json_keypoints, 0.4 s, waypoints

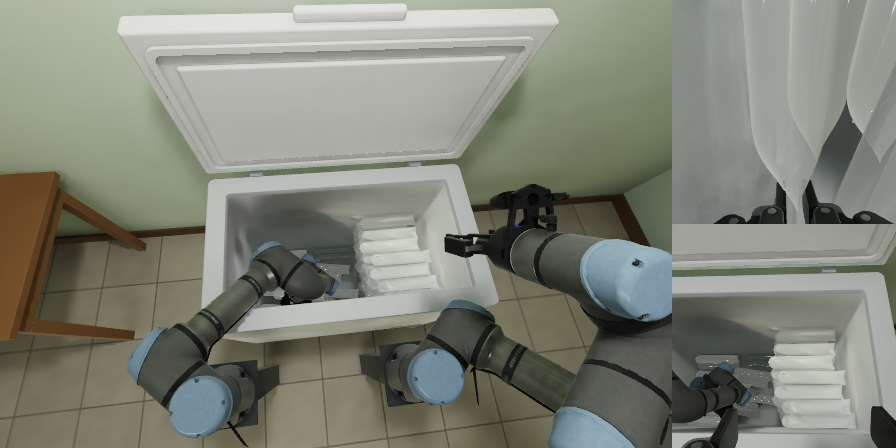R 259 -312 1126, 48 3 -87, 1 -100 -3, 88. L 258 12 82, -44 -34 -83, 88 -1 -47, 15. Camera 78 1 1688, 38 -9 -92, -11 -99 5
{"right": {"points": [201.2, -316.1, 1231.4, 258.7, -258.2, 1128.2, 259.9, -365.7, 1124.6]}, "left": {"points": [311.1, 53.4, 181.6, 273.3, 12.0, 74.1, 242.5, 12.3, 90.4]}}

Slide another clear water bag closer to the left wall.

{"left": {"points": [312.1, 61.5, 186.3, 273.8, 23.5, 77.7, 243.7, 23.7, 93.7]}}
